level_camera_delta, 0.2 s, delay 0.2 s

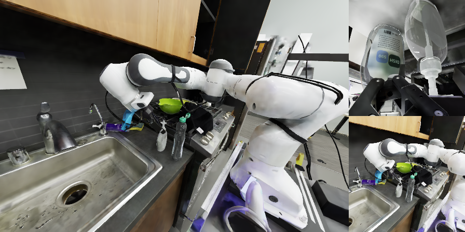R -28 283 501, 64 73 24, -33 -3 95, 70. Camera 382, 5 38 92, 99 -13 0

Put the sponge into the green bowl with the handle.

R450470505510526503501
